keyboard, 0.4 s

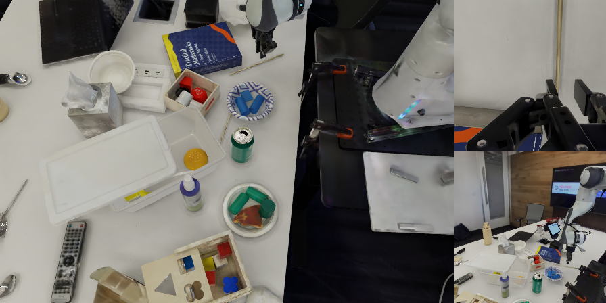R 119 836 807, 1 100 0, 44 0 -90, 26. Camera 894, 0 89 45, 100 0 0

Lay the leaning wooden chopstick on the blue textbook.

> d2 f18
